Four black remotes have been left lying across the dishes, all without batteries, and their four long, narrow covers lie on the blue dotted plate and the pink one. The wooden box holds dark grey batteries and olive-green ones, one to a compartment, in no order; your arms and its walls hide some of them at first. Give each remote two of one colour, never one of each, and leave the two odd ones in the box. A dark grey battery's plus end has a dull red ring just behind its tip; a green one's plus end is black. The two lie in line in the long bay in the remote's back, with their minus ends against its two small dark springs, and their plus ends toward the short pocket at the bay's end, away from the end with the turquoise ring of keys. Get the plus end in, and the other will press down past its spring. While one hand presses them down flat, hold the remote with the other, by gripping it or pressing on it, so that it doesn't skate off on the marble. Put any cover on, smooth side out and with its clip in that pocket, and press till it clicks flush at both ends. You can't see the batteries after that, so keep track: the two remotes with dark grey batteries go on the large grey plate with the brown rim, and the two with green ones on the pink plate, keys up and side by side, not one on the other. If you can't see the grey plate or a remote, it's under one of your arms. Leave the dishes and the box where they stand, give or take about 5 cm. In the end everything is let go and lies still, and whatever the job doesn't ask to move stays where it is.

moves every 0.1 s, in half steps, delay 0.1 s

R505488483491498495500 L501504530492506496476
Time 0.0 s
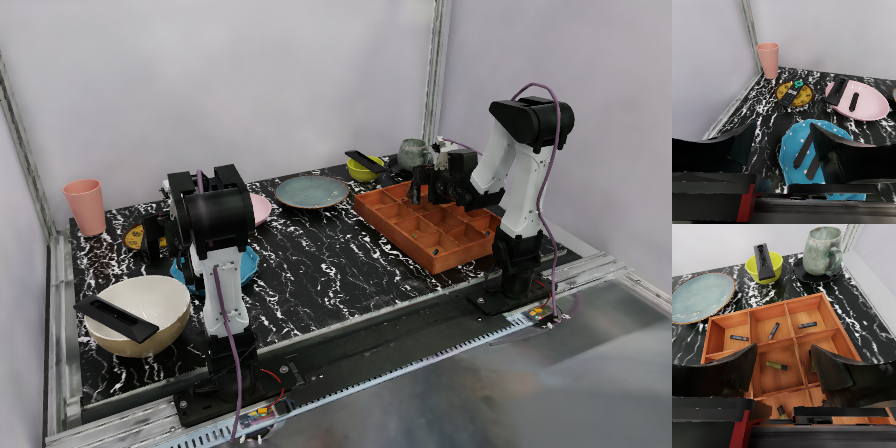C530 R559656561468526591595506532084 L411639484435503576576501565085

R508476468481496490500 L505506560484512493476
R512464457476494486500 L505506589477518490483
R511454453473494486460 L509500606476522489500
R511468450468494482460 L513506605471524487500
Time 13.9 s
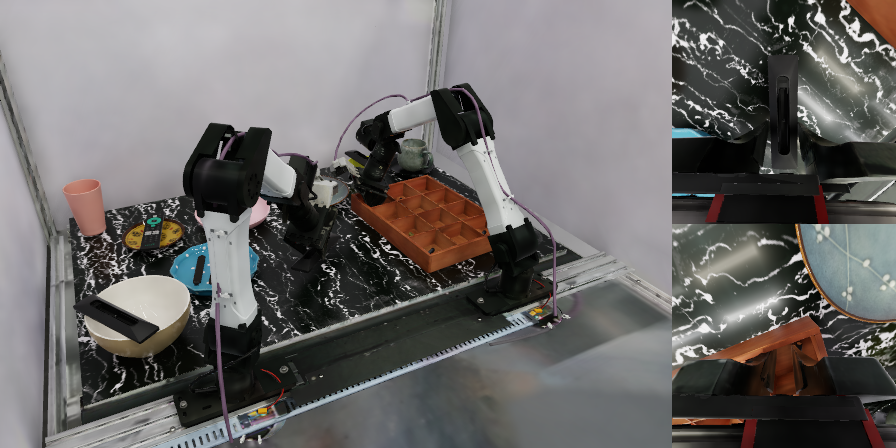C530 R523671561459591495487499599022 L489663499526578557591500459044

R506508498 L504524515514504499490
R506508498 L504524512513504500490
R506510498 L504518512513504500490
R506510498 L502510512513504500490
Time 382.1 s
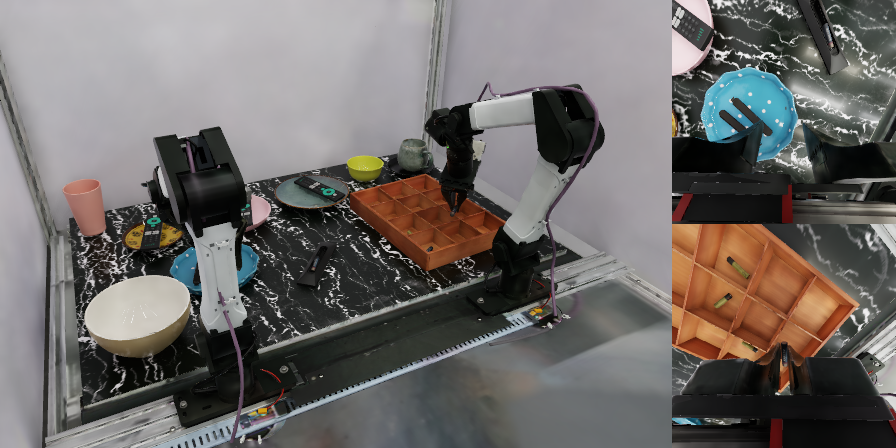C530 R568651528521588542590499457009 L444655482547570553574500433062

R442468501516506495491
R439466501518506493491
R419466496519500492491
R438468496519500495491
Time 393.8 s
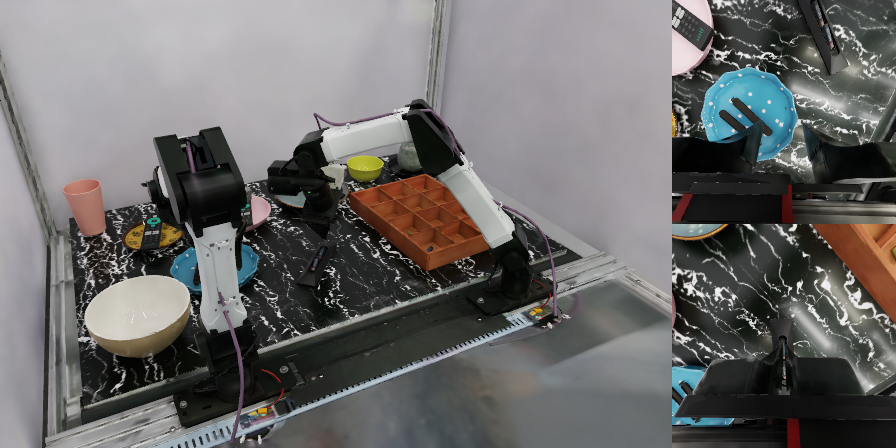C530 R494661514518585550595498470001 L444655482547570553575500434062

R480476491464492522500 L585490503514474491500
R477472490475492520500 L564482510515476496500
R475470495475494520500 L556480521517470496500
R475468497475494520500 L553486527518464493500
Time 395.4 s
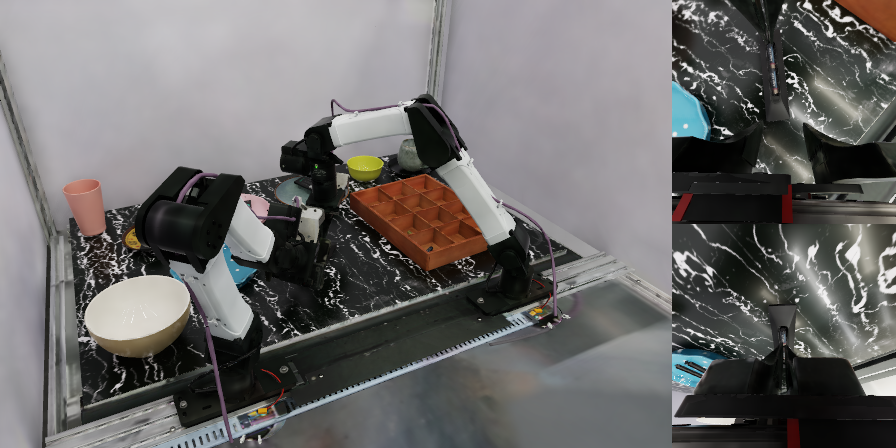C530 R492663512505599513596498473001 L486666479528556578594501465062

R494520502 L489492534524478491500
R496520501 L491494528519482492500
R496518501 L495494522518486493500
R496514501 L496492521516488495500
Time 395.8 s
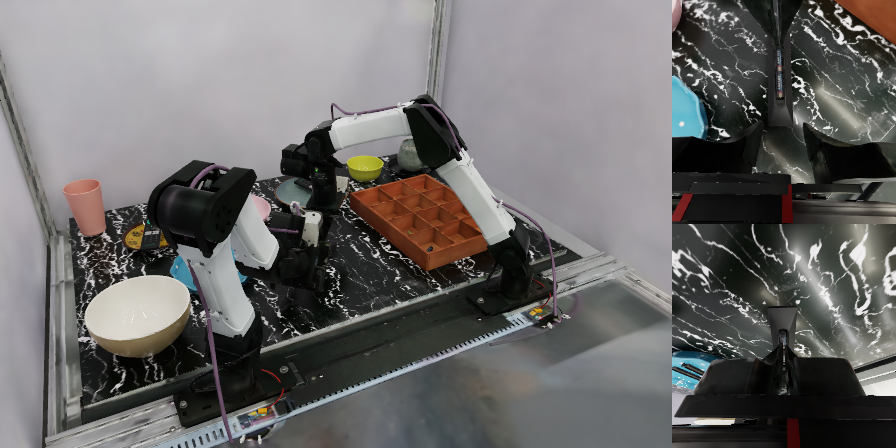C530 R492665512505599513596498474001 L485668481524553581596500471062

R496512501 L497494518516490495500
R498512501 L495498517515490496500
R498512501 L496496514512492496500
R498512501 L496490514512492496500
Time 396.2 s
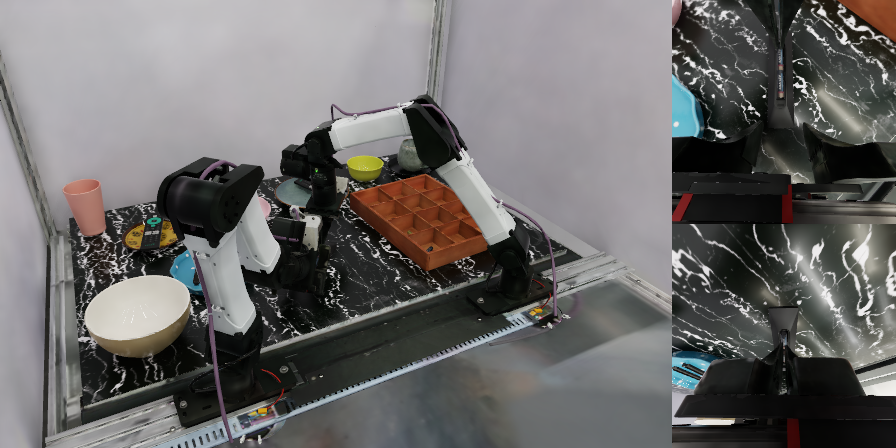C530 R492665512504599512597499474001 L485670482524551583596501472062

R498506501 L496486511510492497500
R498504501 L496488511510492497500
L495488509510492497500
L495490509509492498500
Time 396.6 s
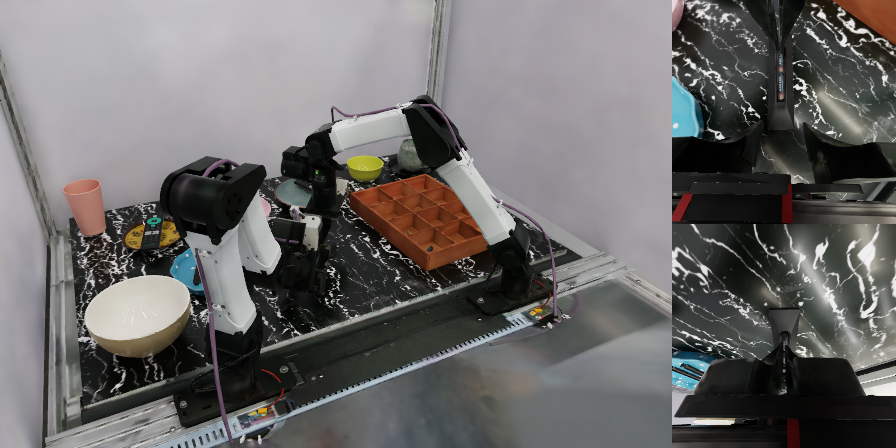C530 R491666512503599512597500475001 L485670483523550584596500473062

L496490508507494497500
L496490508506496498500
L499492506
L498498501
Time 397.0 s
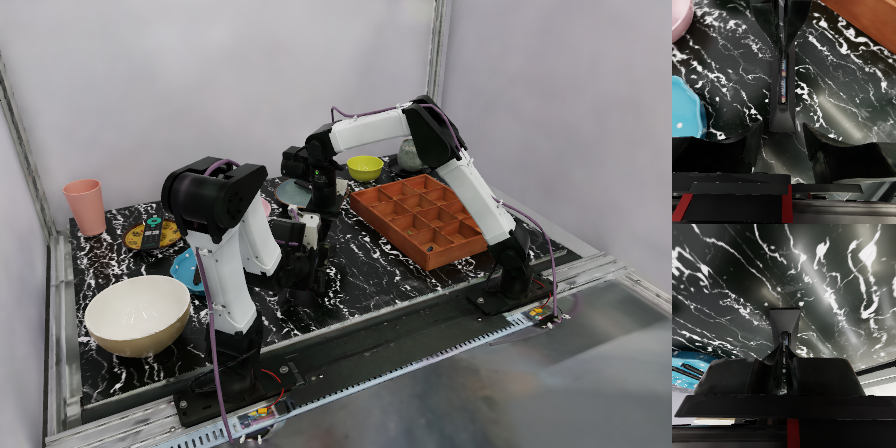C530 R491666512503599512597500475001 L485668484522547586597500475062

hold
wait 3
L497508500
L497514503
L497512503
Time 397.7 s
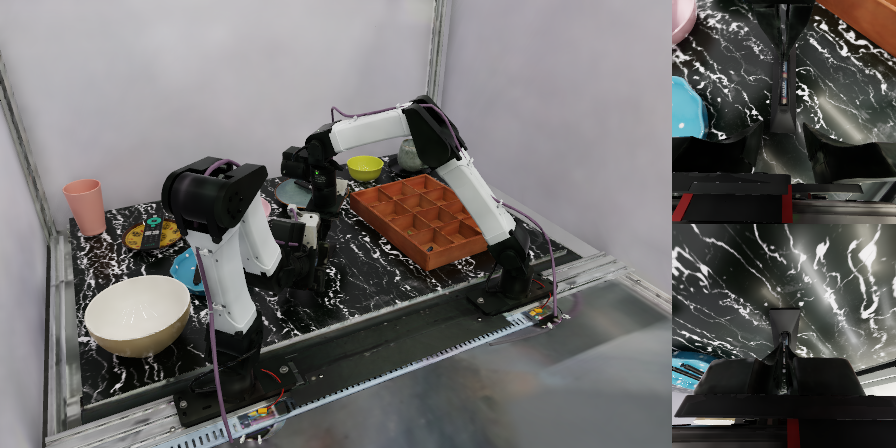C530 R491666512503599512597500475001 L484670484521547586597500476062

L501506502
hold
hold
hold
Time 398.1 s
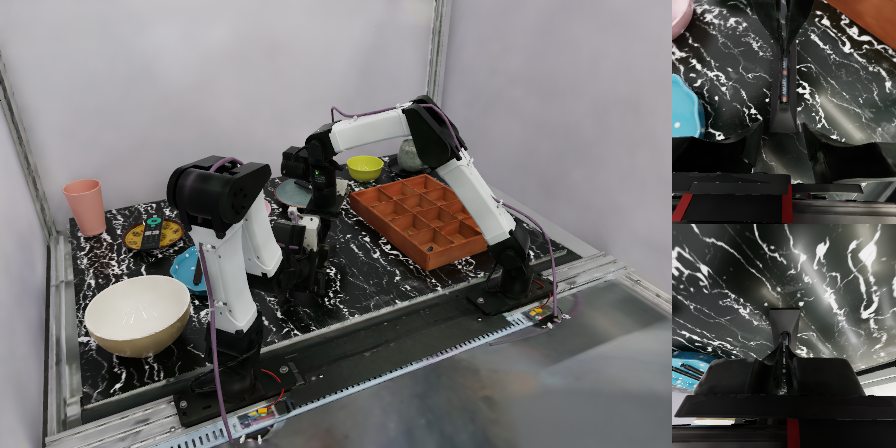C530 R491666512503599512597500475001 L485670484521547586597500476062

hold
L501500502500502500468
L500500500500502500468
L500500500500502500477
L500500500500502500488
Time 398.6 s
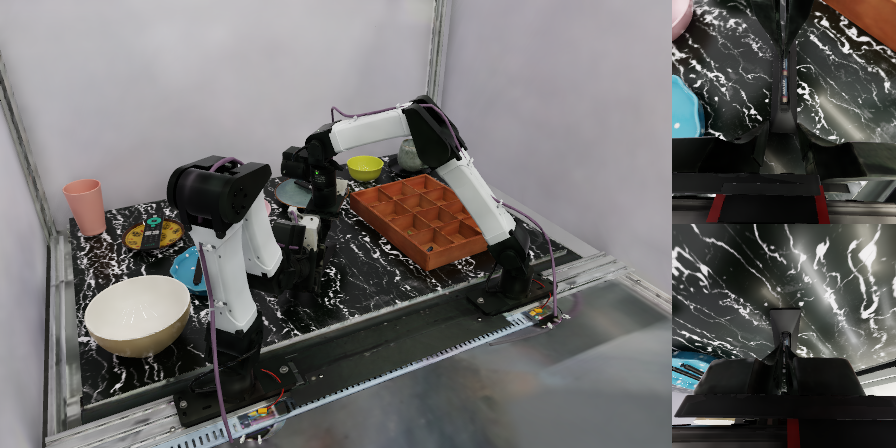C530 R491666512503599512597500475001 L485670484522547586597500475043

L500500500500500500487
L500500500500500500487
R503508503500502497500
R505516506499502496500
R506522501498502494500
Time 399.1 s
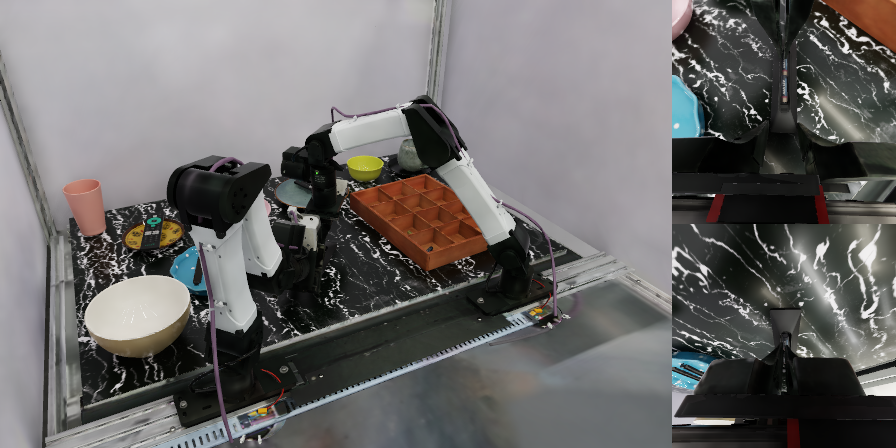C530 R492667512504599512597499475001 L485670484522547586597500475043

R504522499498500494500
R500514497
R500514497
R506526495498500491500
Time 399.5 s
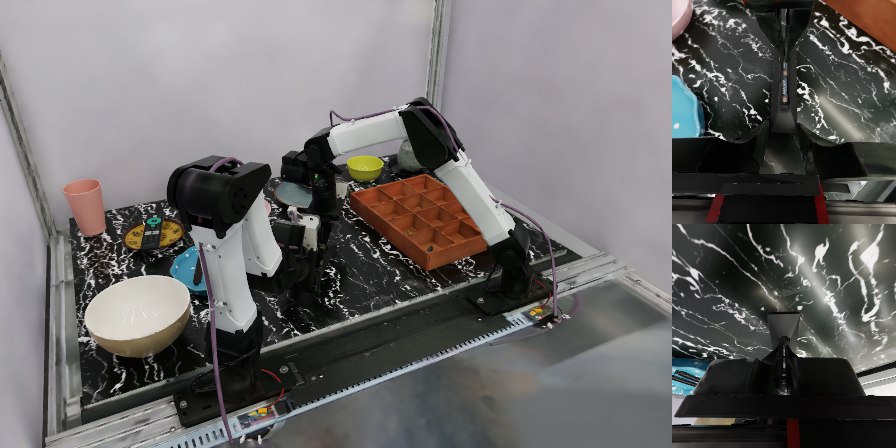C530 R492669512506599511597497474001 L485670484522547586597500475043

R511538494497500490500
R518550493496500485500
R522556492495500484500
R524558491493500482500
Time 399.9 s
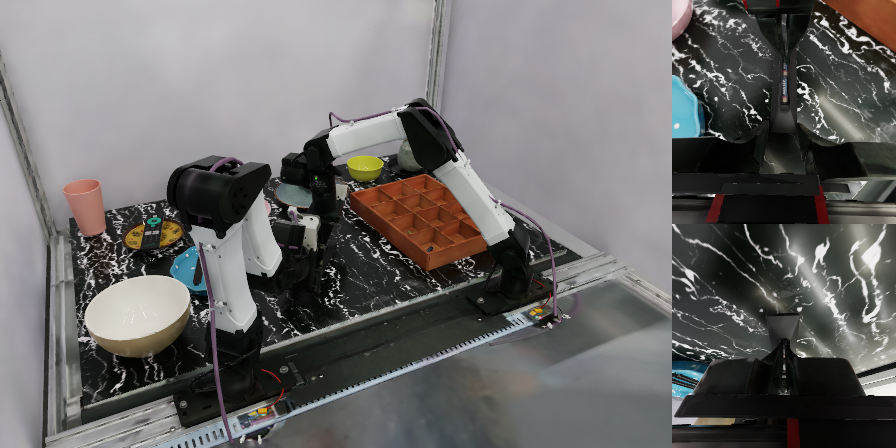C530 R492670512506599510597497474001 L485670484522547586597500475043

R522558490493500482500
R522558490493500482500
R519550492496500485500
R518542493497500487500
R515538493498500488500
R512532496497500490500
R510528497498500491500
R507522497499500493500
R505518496
R506518498
R506518498
R506518498
R506518498
R506518498
R506518498
R506518498
R507518499
R507518499
R506518498
R506518498
R506518498
R507518499
R503510497500500497500
R500500500500500500500
R500472497
R500446497
R500442497
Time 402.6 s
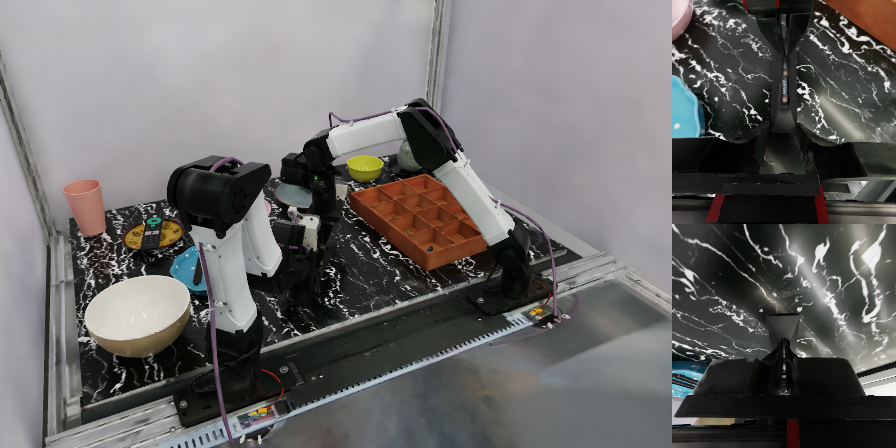C530 R493668512507599510597496474001 L485670484522547586597500475043

R497440500
R499452498
R502458496
R493460475501500502500
